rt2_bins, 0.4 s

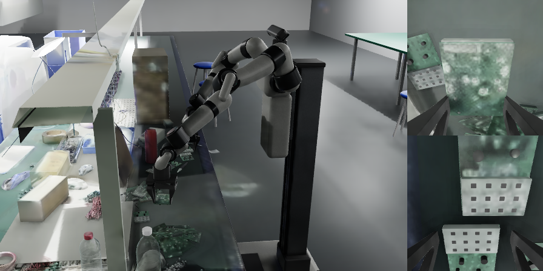R 362 -232 14, 0 2 -100, 98 17 1, 74. L 493 407 78, 0 1 -100, -99 17 0, 54. Camera 492 1795 828, -10 -93 -34, -99 11 0

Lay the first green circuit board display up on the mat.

0 128 128 128 128 128 128 44 130 129 130 128 125 128 130
